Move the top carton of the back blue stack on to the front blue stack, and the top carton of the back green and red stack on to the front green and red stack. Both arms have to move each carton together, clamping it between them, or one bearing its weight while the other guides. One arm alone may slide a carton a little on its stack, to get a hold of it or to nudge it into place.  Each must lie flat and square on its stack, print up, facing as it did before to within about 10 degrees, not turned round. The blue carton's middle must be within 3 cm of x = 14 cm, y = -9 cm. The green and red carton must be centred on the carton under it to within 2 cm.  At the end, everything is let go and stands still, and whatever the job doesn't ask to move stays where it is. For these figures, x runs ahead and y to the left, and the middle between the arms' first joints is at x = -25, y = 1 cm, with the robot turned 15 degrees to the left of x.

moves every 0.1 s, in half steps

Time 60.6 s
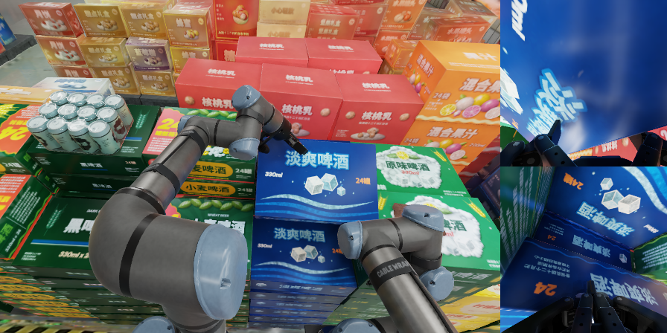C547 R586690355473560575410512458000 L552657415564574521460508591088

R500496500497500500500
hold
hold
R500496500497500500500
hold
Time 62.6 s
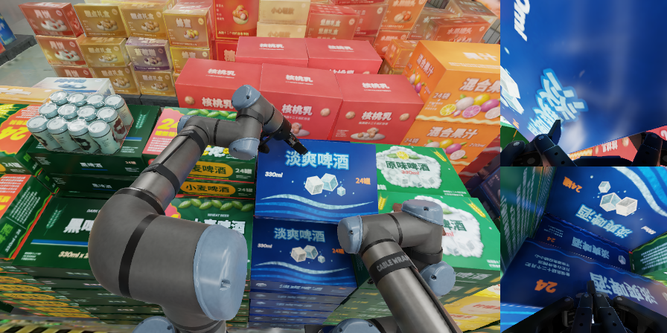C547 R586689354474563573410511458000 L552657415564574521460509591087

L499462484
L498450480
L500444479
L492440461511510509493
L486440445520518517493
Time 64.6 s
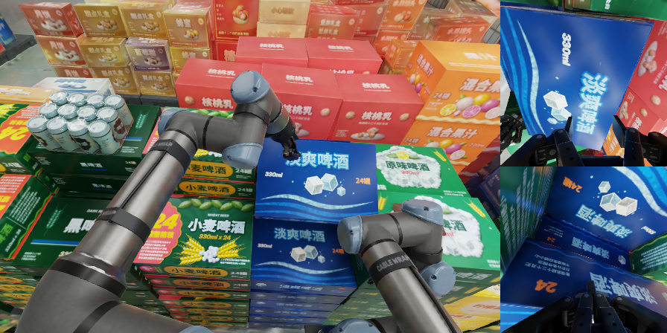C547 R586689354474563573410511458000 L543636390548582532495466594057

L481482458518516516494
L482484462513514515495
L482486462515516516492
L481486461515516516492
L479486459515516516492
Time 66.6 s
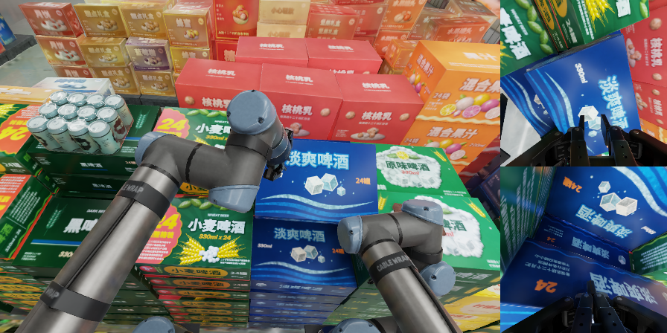C547 R586689354474563573410511458000 L530630368532584544538446575024

L475502458513516520490
L478502464510514518494
L476504462512514519489
L476506462512514519489
L475508461512516519490
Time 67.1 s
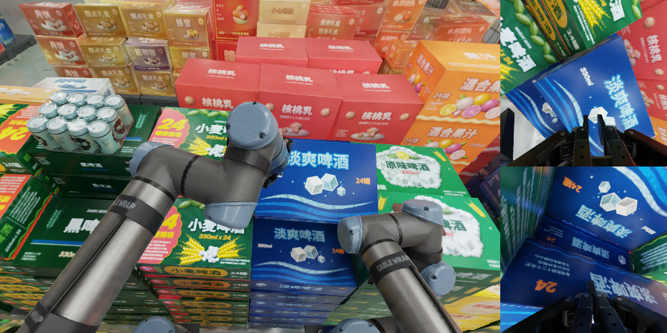C547 R586689354474563573410511458000 L527630362527584547549446568014

L475510458513516520490
L478508464512514519493
L478512464512514519493
L478516464512512519493
L478518464512512519493
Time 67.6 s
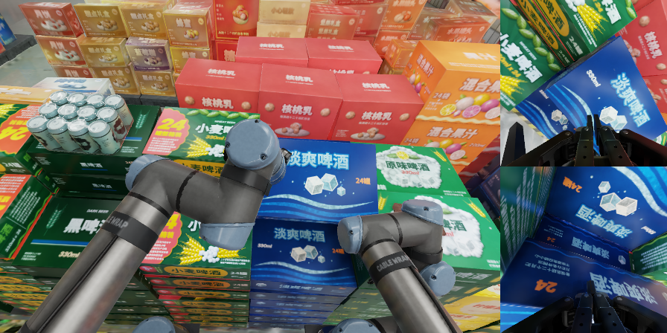C547 R586689354474563573410511458000 L523632357522584550559448561005

L476520462512514519494
L478522464512514519500
L479526465512512519500
L480530466512512519500
L482532468510510518500
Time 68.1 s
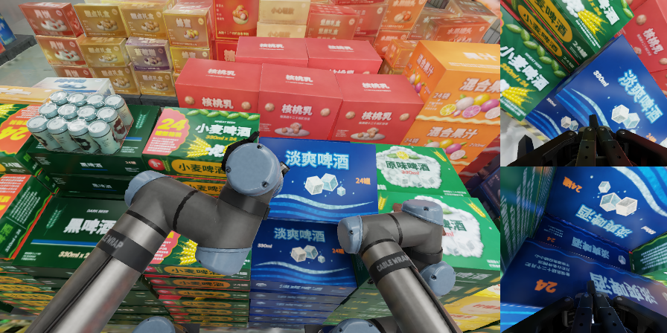C547 R586689354474563573410511458000 L520636351517583554568451554000

L483534469509510519500
L483534469509510519500
L484536471510510518500
L488528475508508515500
L491530478508506512500
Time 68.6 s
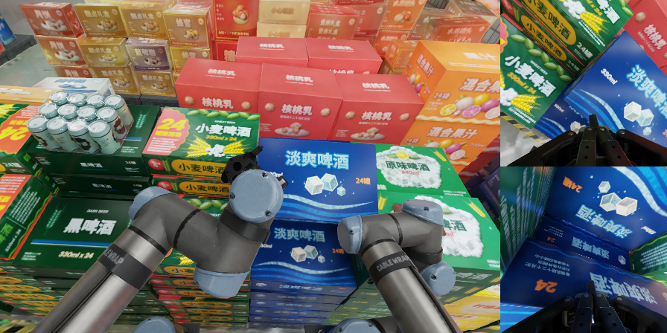C547 R586689354474563573410511458000 L518641347513581557575455548000

L492532480508506512500
L494536481508506512500
L494540481509506513500
L494542481509506513500
L492544480509506513500
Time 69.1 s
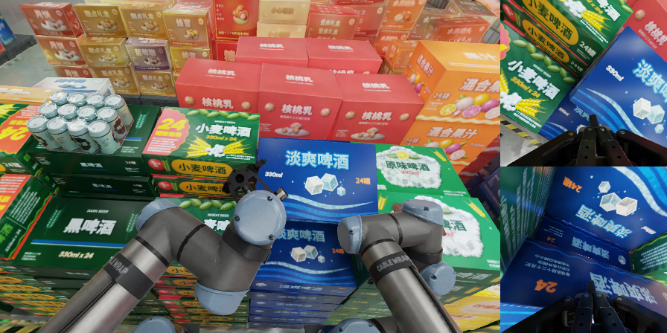C547 R586689354474563573410511458000 L517647344509580560579458544000

L492544480509506513500
L494540481508506512500
L497540484508506512500
L498540486509506510500
L501542489509506510500
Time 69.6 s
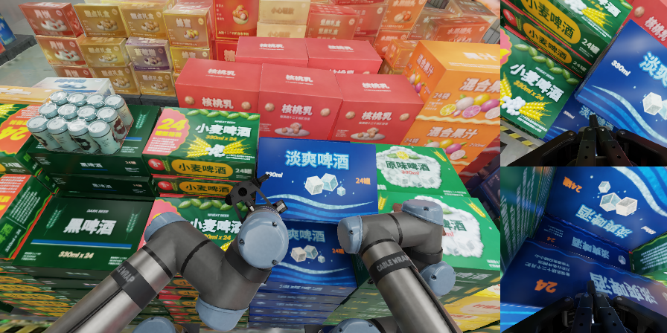C547 R586689354474563573410511458000 L516653342506577563583461540000

L502544487511506512500
L502546487511506512500
L503548489511506512500
L503548489511508512500
L502544490509506510500
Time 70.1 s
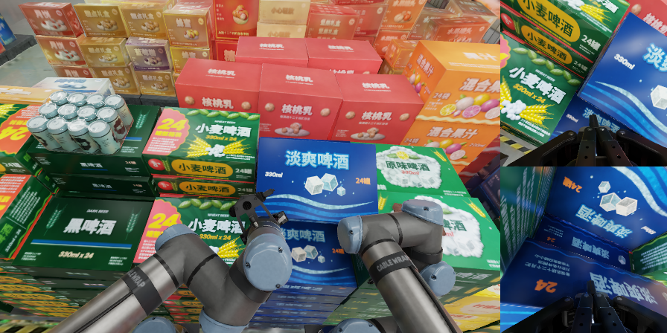C547 R586689354474563573410511458000 L517660340504574567586464535000

L506544492511508512500
L507544493511508512500
L510544493512510513500
L512544495513512515500
L513546496513512515500
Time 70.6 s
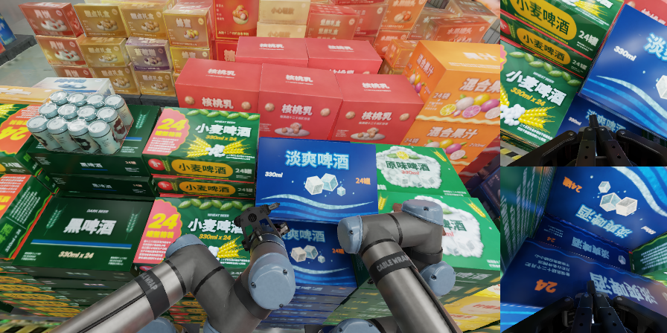C547 R586689354474563573410511458000 L518666339503570571590468529000

L513542496512512513500
L516540499515512516500
L520538504516514518500
L522538507517518519500
L524536508517518519500
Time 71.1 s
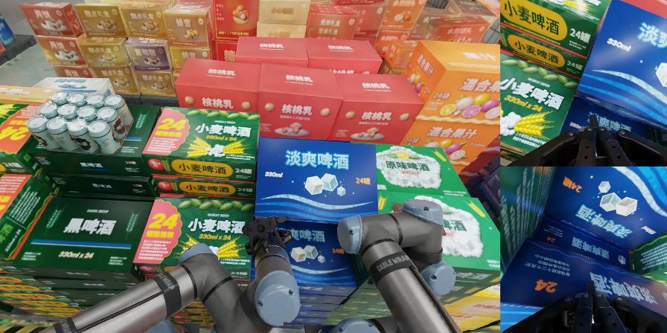C547 R586689354474563573410511458000 L521672340502565576594474520000

L526532511517518522500
L528530513519520524500
L530530516519520526500
L526524514515518522500
L526522517516518523500
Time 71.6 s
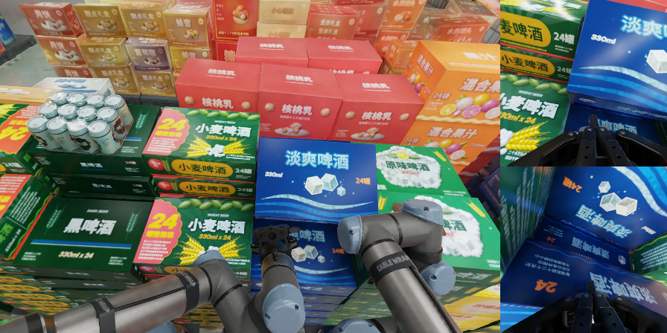C547 R586689354474563573410511458000 L525677342503558581598484508000

L527522518514518525500
L529522520516520526500
L525520515513516523500
L526520517514516525500
L527522518516516526500
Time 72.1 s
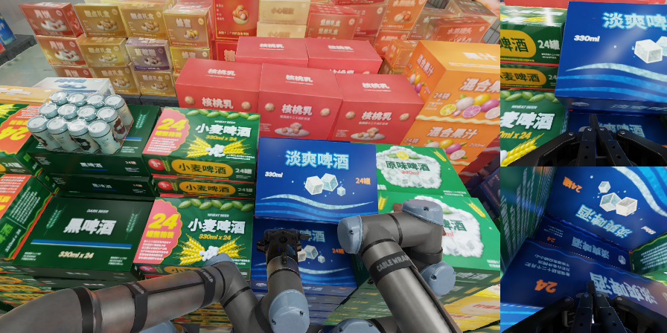C547 R586689354474563573410511458000 L529680345503552585600496498000

L529524520517518528500
L523520517513514523500
L522524518513514526500
L520526517514514528500
L522526518516514529500
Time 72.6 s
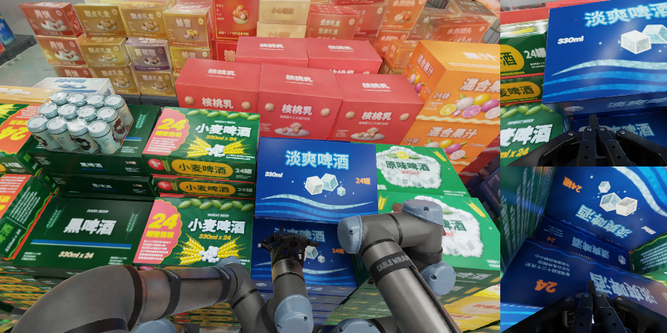C547 R586689354474563573410511458000 L533684348503547588599510491000

L519522515514514525500
L518522514513512523500
L516522512510512523500
L514522512510510523500
L512522511510510523500
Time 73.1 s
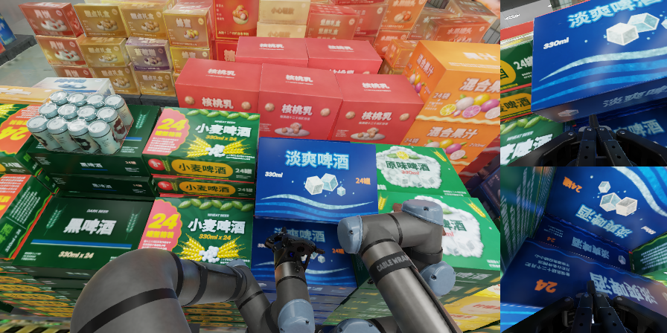C547 R586689354474563573410511458000 L535687350504541591596524485000

L511522509510508520500
L508516506509506516500
L505512509507504510500
L505506512503502506500
L502504514
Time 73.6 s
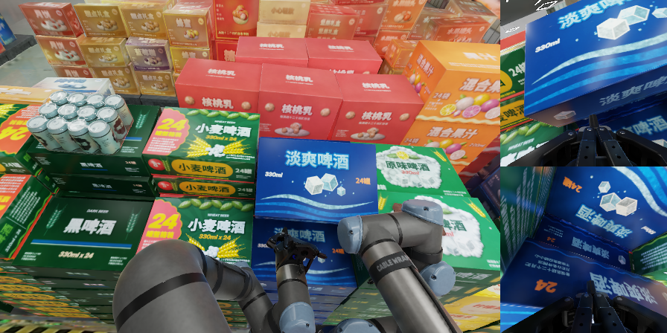C547 R586689354474563573410511458000 L537690351503538592593532483000

L502502517
L503502516
L502502514
L502500511
L502500511
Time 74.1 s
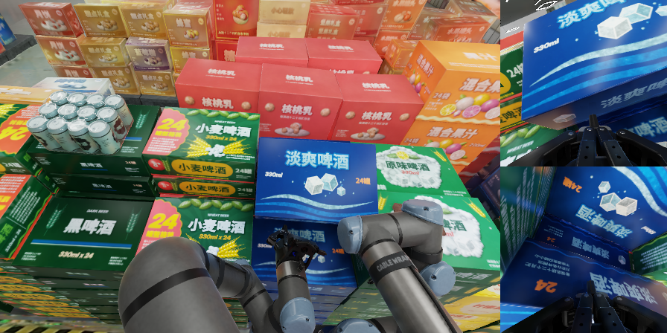C547 R586689354474563573410511458000 L537690353503538592593532484000

L501500510
L502500509
L502500509
L502500509
L502500509
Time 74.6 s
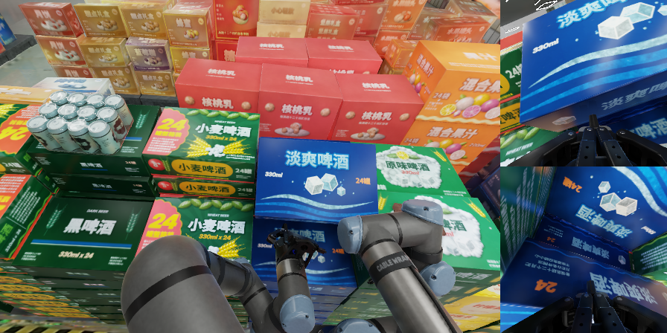C547 R586689354474563573410511458000 L537690355503538592593532483000

L502500509
L502500509
L502500509
L502502509
L502502509
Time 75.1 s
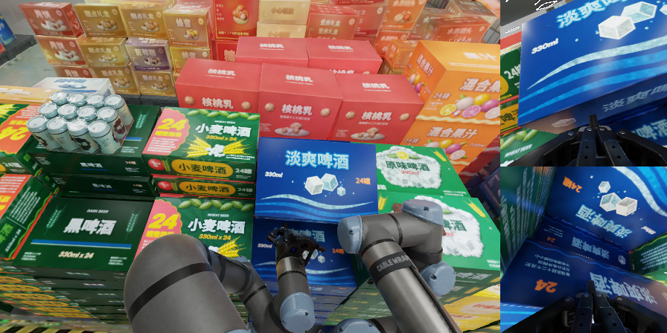C547 R586689354474563573410511458000 L537691356503538592593532483000

L501502507
L501500507
L501500504
hold
hold
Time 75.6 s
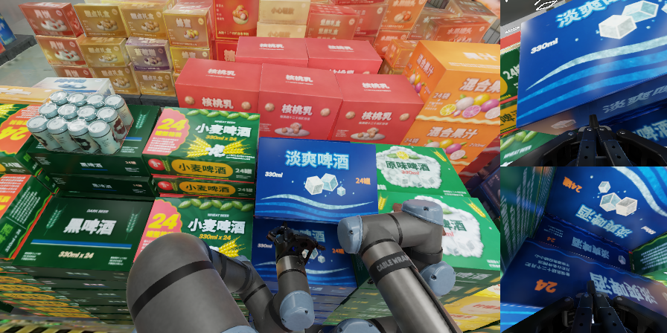C547 R586689354474563573410511458000 L537691357503538592593532483000

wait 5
L500500503
hold
L500502506
L500502506
L500502506
L501502507
L501502507
L500502506
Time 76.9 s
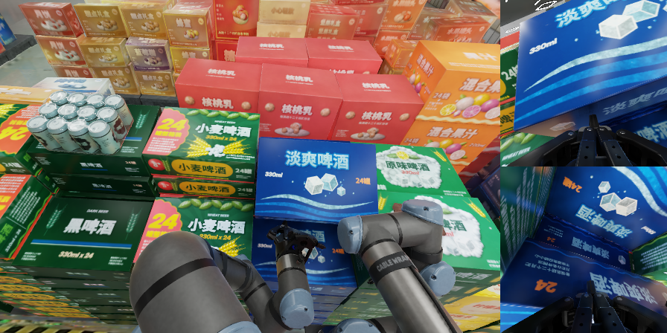C547 R586689354474563573410511458000 L537691358503538592593532483000

L500502506
L498502504
L500500503
hold
L500498503
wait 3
L501496501
L501496501
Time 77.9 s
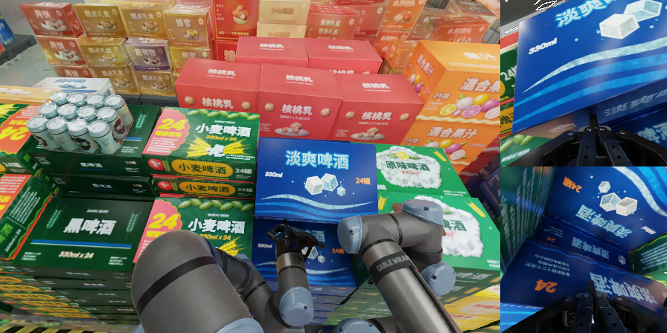C547 R586689354474563573410511458000 L537691359503538592593532483000

L501494501
L500494500
L500494500
L500492500
L500492500
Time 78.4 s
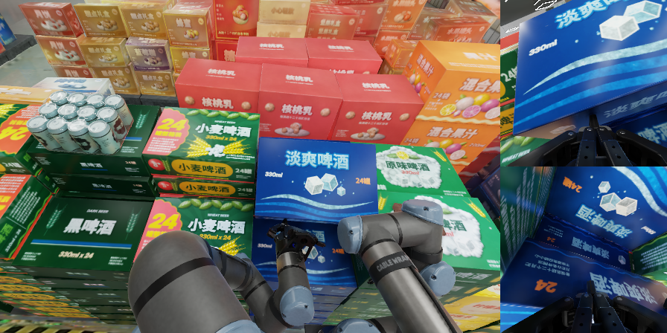C547 R586689354474563573410511458000 L537690359503538592593532483000

L500500500
hold
L499500499
L499500496
L497500494
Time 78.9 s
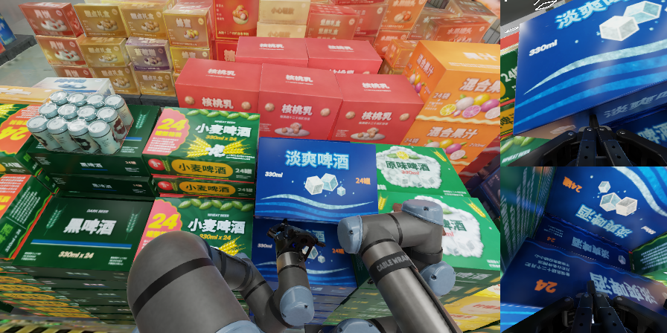C547 R586689354474563573410511458000 L537690359503538592593532483000

L496500493
L496502493
L496500496
L497500497
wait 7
R501504501508498500500 L501504501
R500510500514496501500 L503508500
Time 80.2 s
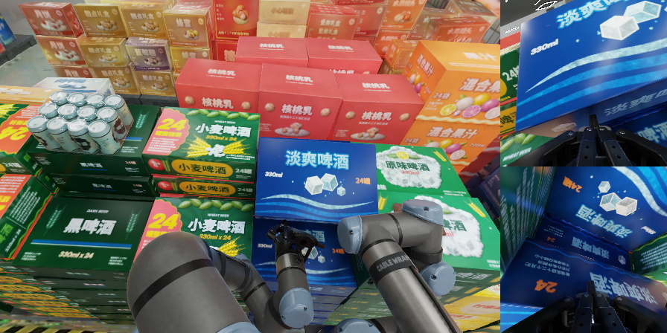C547 R586690354474563573410511458000 L537690358503538592593532483000

R500510500514496501500 L503508500
R500512500514498501500 L503512500
R501514499511498501500 L503514500
R501514499508498500500 L503514500
R501514499508498500500 L503516500
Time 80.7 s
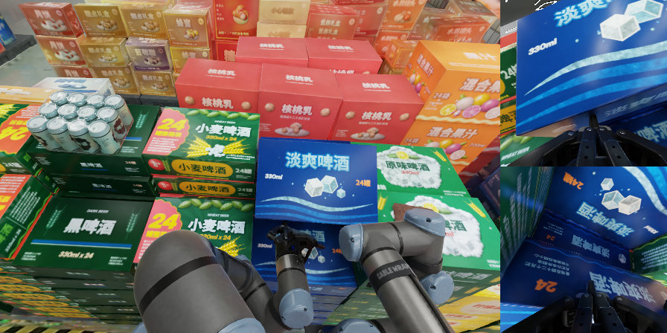C547 R586692354472558576411513457000 L537692358503538592593532483000

R500514497506498500500 L503516500
R500514497 L501516499
R500512497 L501514499
R500512497 L501512499
R500512497 L501510499
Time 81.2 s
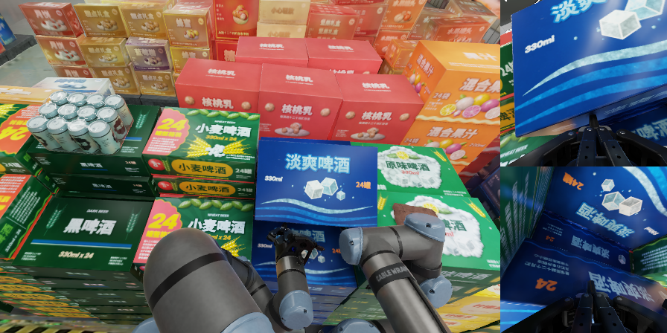C547 R586694354472557577411514457000 L537694358503538592593532483000

R500510497 L501510499
R500510497503498500500 L500510497
R500510497 L500508497
R500510497 L500508497
R500508497 L500508497
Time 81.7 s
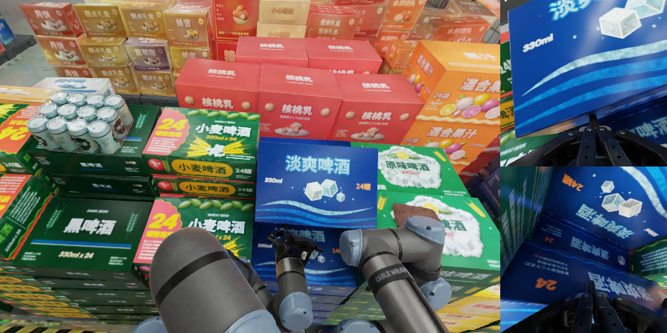C547 R586695353471557577411514456000 L537696357503538592593532483000

R500508497 L501506499
R501508499 L500506500
R501508499 L499506499
R501508499 L499506499
R500508497 L500508497
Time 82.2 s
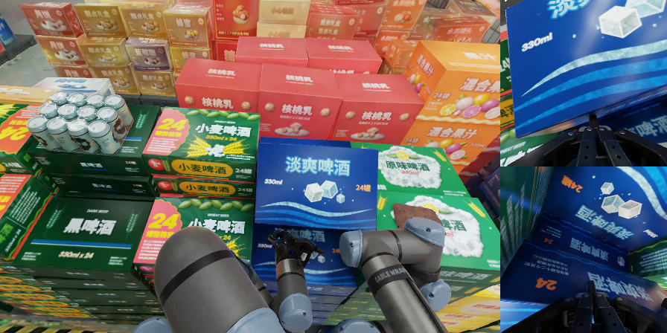C547 R586696353471556577411514456000 L537697357503538592593532483000

R500508497 L500508497
R499506499 L499508499
R500504500 L500504500
hold
hold
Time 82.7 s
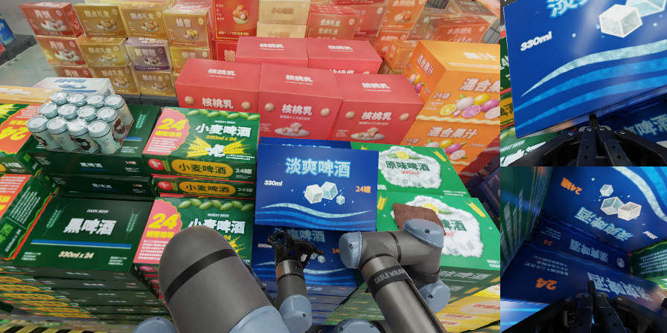C547 R586697353471557577411514456000 L537698357503538592593532483000

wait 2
R500504500503498500500 L499504499
R499510496506496500500 L499510496
R499514493506494500500 L499514493
R499518490507494499500 L499518490
R499520490507494499500 L499520490
R499520490507494499500 L499520490
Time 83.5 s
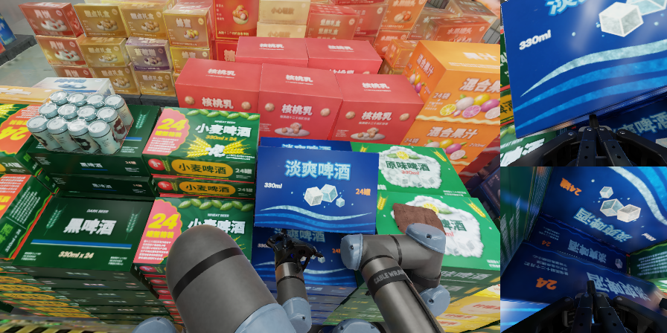C547 R586699351469555578413515454000 L537700356503538592593532483000

R499520490507494499500 L498520489
R499520490507494499500 L498520489
R499520490507492499500 L498520489
R499520490507492499500 L498520489
R500520492506492500500 L499520490
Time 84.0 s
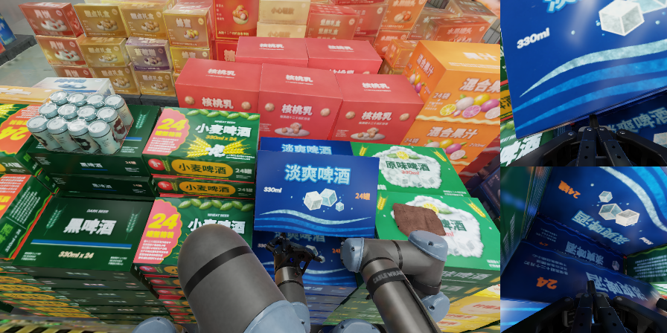C547 R586703350466553578414517451000 L537703354503538592593532483000

R500520492506494500500 L499518490
R500520492506494500500 L499518490
R500520492507494499500 L499518490
R500520492509492498500 L499518490
R500520492510492496500 L499518490
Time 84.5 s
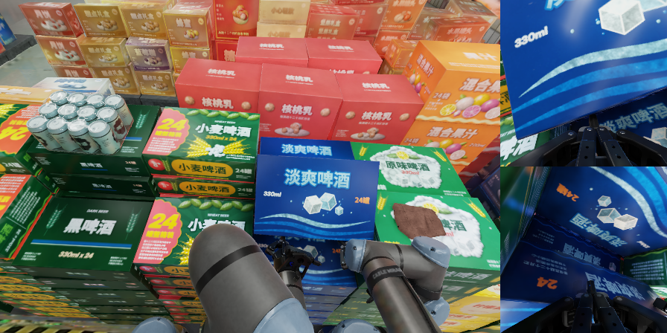C547 R586706348464551578416519449000 L537706352503539592593532483000

R500520492512490495500 L499518490
R500520492512490495500 L499520490
R500522492513490494500 L498520489
R500522492513490494500 L498520489
R500522492513490494500 L498518489
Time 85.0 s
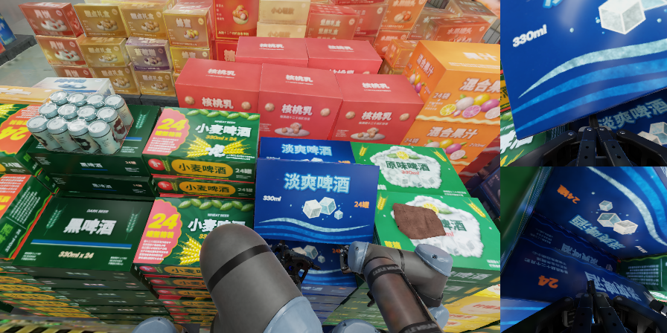C547 R586709347461548579419523446000 L537710350503539592593532483000

R500520492513488494500 L499518490
R500520492513488494500 L499518490
R500520492513488494500 L499518490
R500520492513490494500 L499518490
R500520492513490494500 L498518491
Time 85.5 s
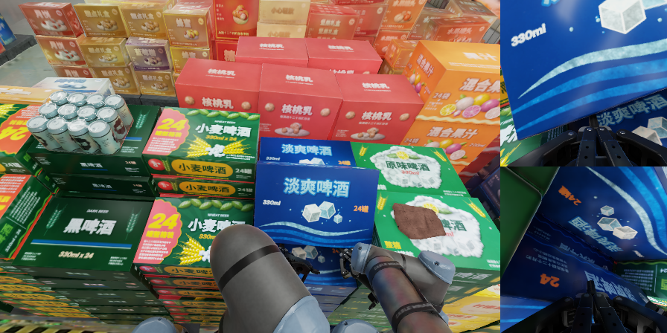C547 R586713345458544579423529443000 L537713349503539592593532483000

R500520492513490494500 L498518491
R500520492515488492500 L498518491
R500520492515488492500 L498518491
R500520492515488492500 L499518493
R500520492513488494500 L499518493
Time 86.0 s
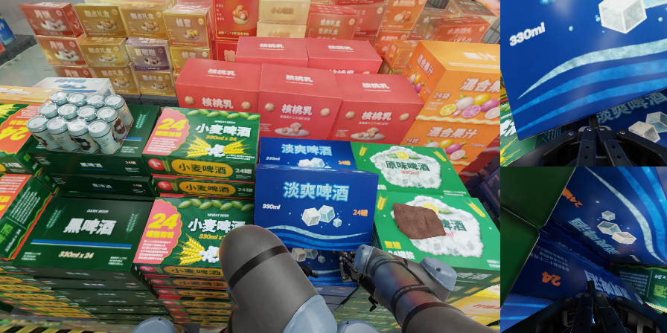C547 R586716344455541579428535441000 L537716347504539592593532483000

R499518493513490494500 L499518493
R499518493512492495500 L499516493
R499518493510494496500 L499516493
R500518494509496498500 L500516494
R500518494507498499500 L500516494
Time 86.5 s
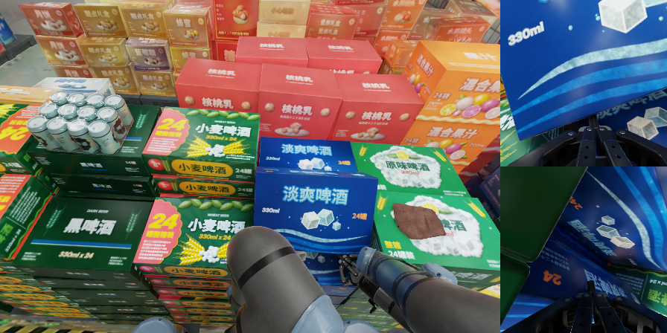C547 R586719343453538579431540440000 L536719346503539592593532483000

R500518494507498499500 L500516494
R499518493507500499500 L499516496
R499518493506500500500 L499514496
R499518493506500500500 L499514496
R497518494506500500500 L499514496
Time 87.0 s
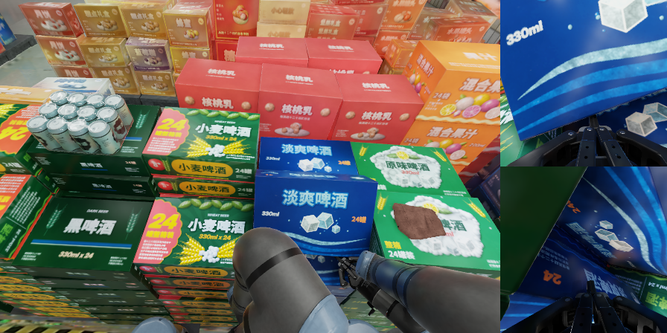C547 R586722342453536580431541441000 L536722345503539592593533483000

R499518496506500500500 L499514496
R499518496506500500500 L499514496
R499518496506500500500 L499514496
R500516494507500499500 L499514496
R499516493507500499500 L499512496
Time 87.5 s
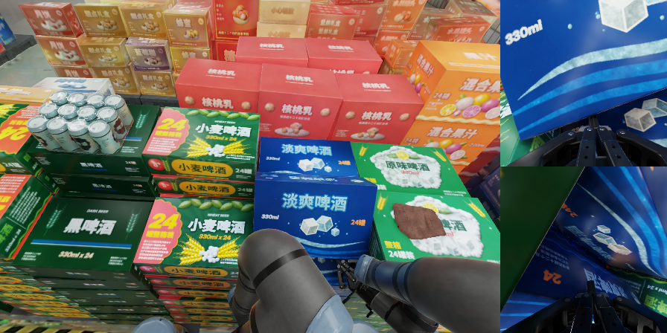C547 R586725341453534581431543442000 L536725344504539592593533483000

R499512496 L500510497
R499512496 L500508497
R499510496 L499508499
R499510496 L500506500
R499508496504498499500 L500506500
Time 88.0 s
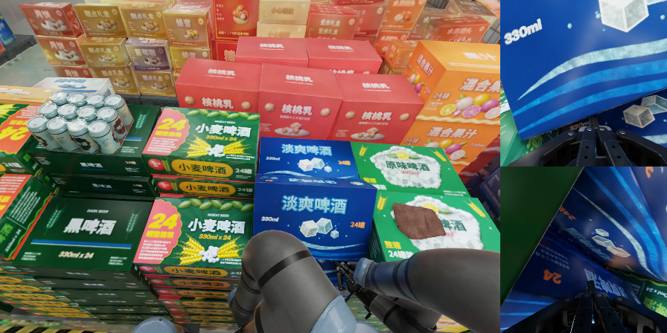C547 R586727341453533582431544443000 L536727343503539592593533483000

R497508497 L500506500
R499508499 L500504500
R499508499 L500504500
R499506499504500502500 L500504500
R499506499 L500502500
